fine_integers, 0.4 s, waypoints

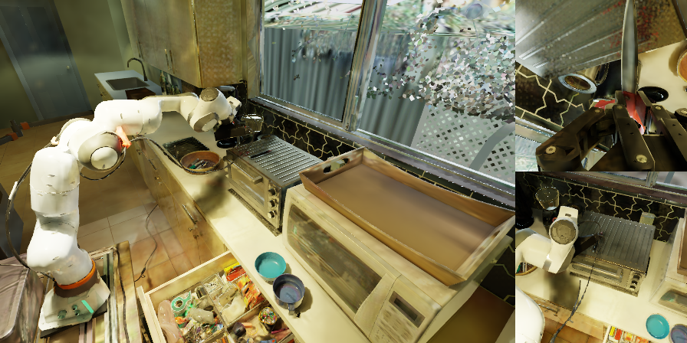R 756 278 330, 50 47 -73, -82 51 -24, 20. Camera 301 -810 822, 40 76 -52, 89 -46 0
75634,27795,33023,-12611,20311,1822,1968

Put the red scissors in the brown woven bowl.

68993,38901,28171,-11294,21273,909,0
